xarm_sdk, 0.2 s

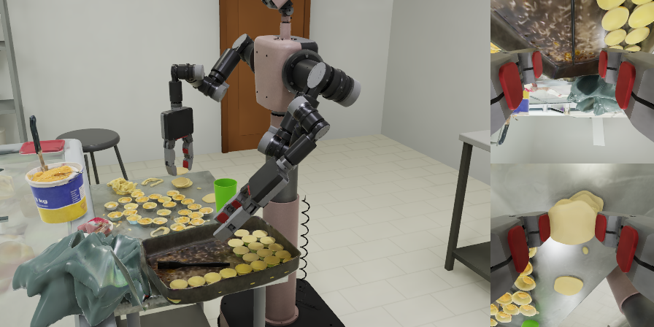R 400 -153 74, -1 1 -100, -87 -50 0, 66. L 429 524 137, 66 -21 -72, 30 95 0, 86. Base. Camera 815 1849 845, -31 -89 -34, -94 33 0
right.set_servo_cartesian([399.9, -153.0, 73.5, 180.0, 0.6, -60.1])
right.set_gripper_position(528)
left.set_servo_cartesian([428.8, 524.4, 137.4, -179.9, 43.9, 162.3])
left.set_gripper_position(689)
base.move(0.0, 0.0, 0.0)

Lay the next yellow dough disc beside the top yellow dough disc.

right.set_servo_cartesian([388.3, -138.8, 68.7, 180.5, 0.8, -64.4])
right.set_gripper_position(523)
left.set_gripper_position(687)
base.move(0.0, 0.1, 0.0)
